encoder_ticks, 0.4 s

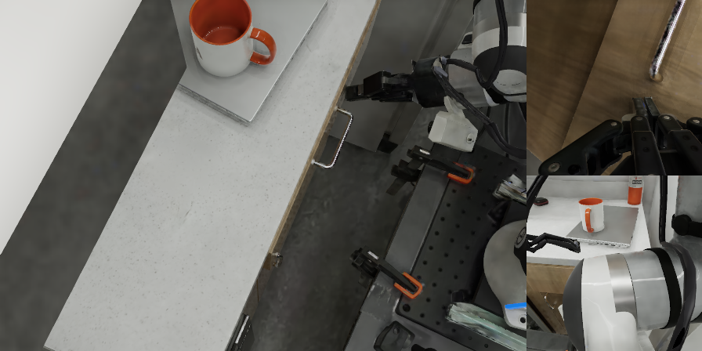R joints -34 24 -12 -158 116 119 -104, 352 -156 75, 79 25 -56, 44 41 80, 2. Camera 294 311 1058, 13 -27 -95, -90 -43 0
1657,2322,1909,249,3372,3405,866,2

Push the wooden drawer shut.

1661,2346,1920,279,3394,3385,847,2
